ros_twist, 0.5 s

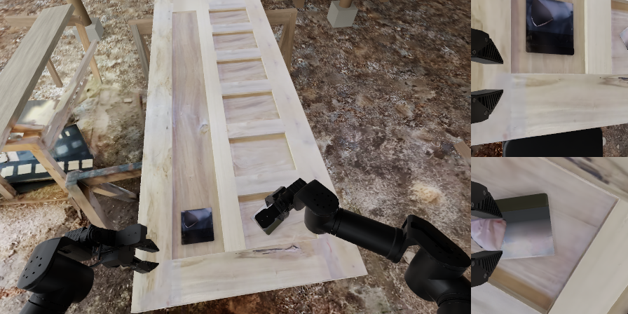R 551 -121 30, 18 2 -98, 85 49 17, 45. L 419 308 109, 1 -38 -93, -100 1 -1, 36. Camera 217 75 943, 54 -7 -84, -14 -99 0

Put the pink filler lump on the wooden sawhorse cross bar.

right_twist: {linear: {x: 0.116, y: -0.009, z: 0.002}, angular: {x: 0.04, y: -0.12, z: -0.30}}
right_gripper: {position: 0.038}
left_twist: {linear: {x: 0.000, y: 0.000, z: 0.000}, angular: {x: 0.00, y: 0.00, z: 0.00}}
left_gripper: {position: 0.036}
